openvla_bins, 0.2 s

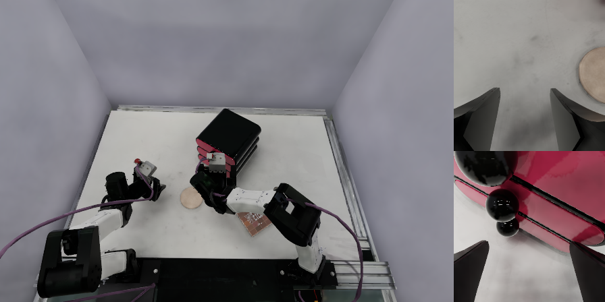R -32 90 972, 8 -56 83, 100 4 -7, 88. L -274 123 943, 49 -40 77, 84 46 -29, 58. Camera 938, 3 -55 -84

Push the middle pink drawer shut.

128 128 128 127 127 129 255 128 128 128 128 128 128 170
